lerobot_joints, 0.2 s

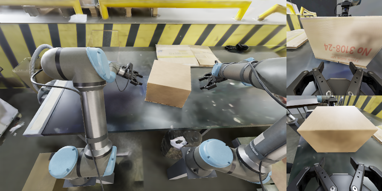R joints -111 -103 -112 -61 133 -97, 484 -462 150, 19 67 -71, 96 -28 -1, 88. L joints -90 -127 -99 -52 29 99, 611 -33 80, -8 -88 -47, -100 9 0, 88. Camera -110 18 760, 63 -5 -77, -6 -100 2
{"right_j1.pos": -111.0, "right_j2.pos": -103.0, "right_j3.pos": -111.8, "right_j4.pos": -61.0, "right_j5.pos": 133.0, "right_j6.pos": -97.3, "right_grip.pos": 100, "left_j1.pos": -89.7, "left_j2.pos": -126.7, "left_j3.pos": -98.8, "left_j4.pos": -52.4, "left_j5.pos": 29.5, "left_j6.pos": 99.2, "left_grip.pos": 100}

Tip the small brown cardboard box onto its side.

{"right_j1.pos": -110.0, "right_j2.pos": -103.2, "right_j3.pos": -112.9, "right_j4.pos": -58.5, "right_j5.pos": 133.2, "right_j6.pos": -95.9, "right_grip.pos": 100, "left_j1.pos": -90.3, "left_j2.pos": -126.9, "left_j3.pos": -98.9, "left_j4.pos": -51.2, "left_j5.pos": 29.4, "left_j6.pos": 98.1, "left_grip.pos": 100}
